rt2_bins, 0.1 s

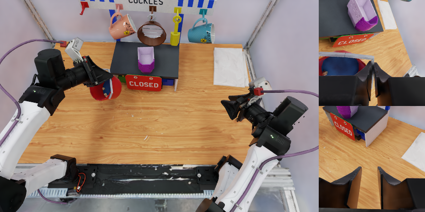R 221 -289 261, 83 53 -21, 54 -84 1, 29. L 313 138 276, 68 -66 -32, -37 -69 62, 5. Camera -112 -39 855, 46 -1 -89, 0 -100 2

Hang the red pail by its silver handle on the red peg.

0 128 128 128 128 128 128 164 135 140 136 120 117 135 255
